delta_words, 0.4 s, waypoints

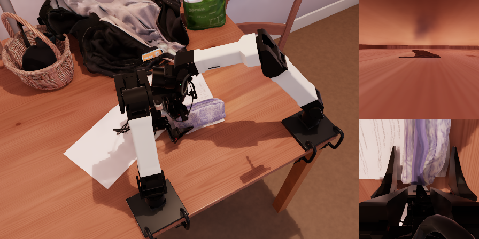R -26 1076 749, -16 98 -7, 35 -1 -94, 35. L 18 1114 757, 91 24 33, -35 1 94, 88. Camera 1146, 0 83 56, 100 0 0

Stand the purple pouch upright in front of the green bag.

R right 16 up 22 away 3 tipleft 1 open 32 L left 17 near 18 tipnear 1 tipleft 1 close 1
